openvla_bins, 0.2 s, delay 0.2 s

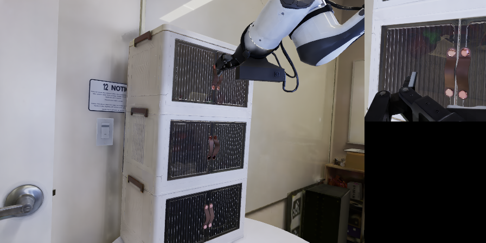R 168 -163 778, -18 28 94, -98 -1 -18, 87. Camera 540, 5 -100 -3

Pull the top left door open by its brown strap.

128 128 128 127 127 128 253
